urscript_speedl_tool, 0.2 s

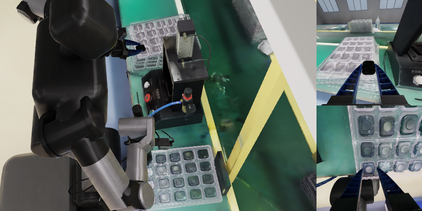R -51 1282 558, 10 99 1, 13 0 -99, 43. L -93 1186 1090, 90 34 28, 30 0 -96, 39. Camera 1313, 0 84 54, 100 0 0

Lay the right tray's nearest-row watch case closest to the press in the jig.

speedl(in_tool([0.005, -0.004, 0.025, 0.39, 0.03, 0.03]), a=5) # right
rq_move(150) # right
speedl(in_tool([-0.042, 0.014, 0.044, -0.01, -0.04, -0.02]), a=5) # left
rq_move(255) # left
